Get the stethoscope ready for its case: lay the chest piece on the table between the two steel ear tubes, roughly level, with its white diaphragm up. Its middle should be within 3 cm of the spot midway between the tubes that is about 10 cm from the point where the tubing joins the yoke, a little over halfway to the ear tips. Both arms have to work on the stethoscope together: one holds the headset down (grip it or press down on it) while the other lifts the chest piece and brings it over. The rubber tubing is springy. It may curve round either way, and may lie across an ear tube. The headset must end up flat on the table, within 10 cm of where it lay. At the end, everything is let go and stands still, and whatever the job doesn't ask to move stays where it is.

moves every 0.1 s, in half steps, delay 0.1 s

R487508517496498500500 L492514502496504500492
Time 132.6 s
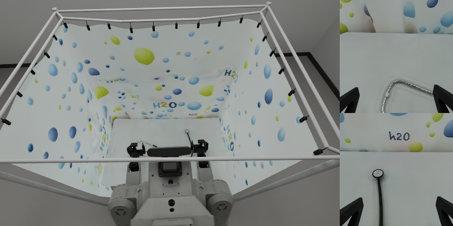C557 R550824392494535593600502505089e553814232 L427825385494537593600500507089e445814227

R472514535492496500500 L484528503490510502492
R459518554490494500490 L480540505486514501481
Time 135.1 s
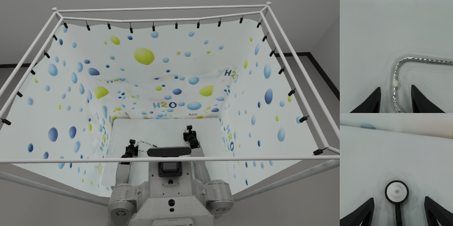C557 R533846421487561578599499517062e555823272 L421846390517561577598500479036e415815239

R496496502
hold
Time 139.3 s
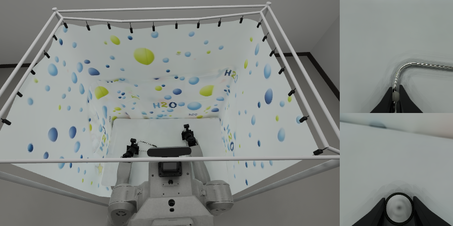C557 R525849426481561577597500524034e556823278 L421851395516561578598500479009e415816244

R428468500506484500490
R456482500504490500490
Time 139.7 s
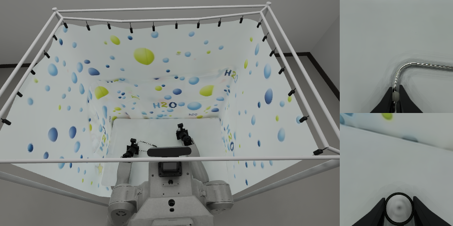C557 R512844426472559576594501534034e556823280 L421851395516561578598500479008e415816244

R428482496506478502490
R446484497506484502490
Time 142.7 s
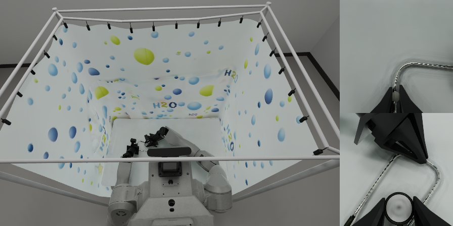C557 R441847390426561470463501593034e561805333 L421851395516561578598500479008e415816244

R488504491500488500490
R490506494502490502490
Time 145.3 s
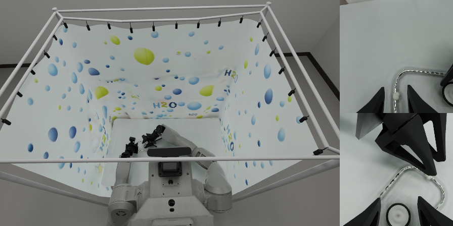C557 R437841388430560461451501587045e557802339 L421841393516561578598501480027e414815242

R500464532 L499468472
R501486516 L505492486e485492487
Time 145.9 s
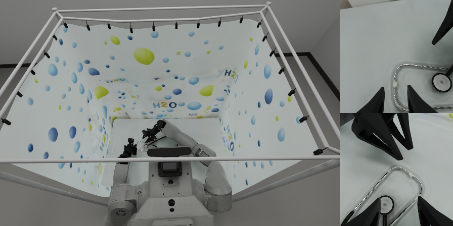C557 R439834395430560462452499588045e557799342 L420836389516561577598500479027e412813238

hold
hold
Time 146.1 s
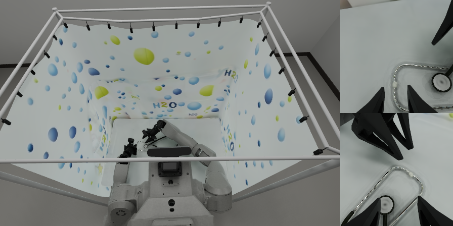C557 R439834395430560462452500588045e557799342 L420836389516561577598500479027e412813238

hold
hold
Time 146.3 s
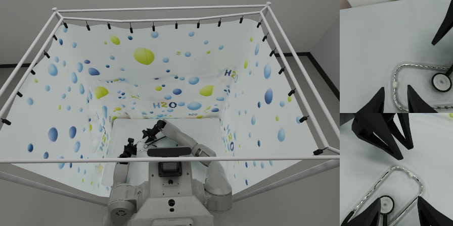C557 R439834395430560462452500588045e557799342 L420836389516561577598500479027e412813238

hold
hold
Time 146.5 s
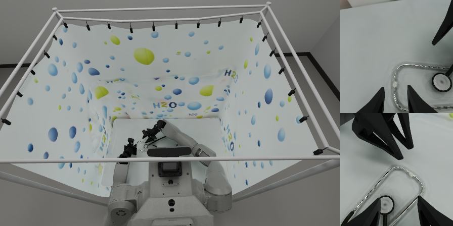C557 R439834395430560462452500588045e557799342 L420836389516561577598500479027e412813238

hold
hold
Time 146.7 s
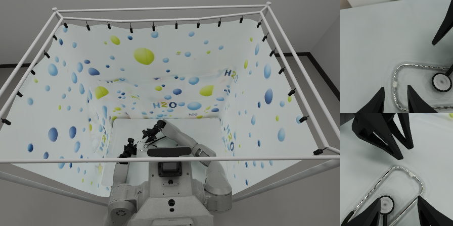C557 R439834395430560462452500588045e557799342 L420836389516561577598500479027e412813238

hold
hold
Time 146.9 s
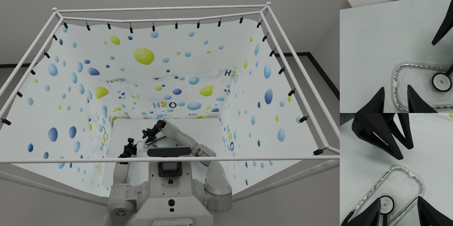C557 R439834395430560462452500588045e557799342 L420836389516561577598500479027e412813238

done
